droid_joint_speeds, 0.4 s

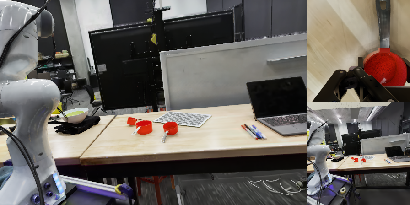R joints 20 24 36 -131 -26 148 6, 283 449 20, 0 1 -100, -93 37 0, 62. Camera -373 -599 386, 90 38 -23, 36 -93 -12

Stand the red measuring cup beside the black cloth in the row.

[-0.03, -0.07, 0.05, -0.01, 0.07, -0.04, -0.05, 0.76]
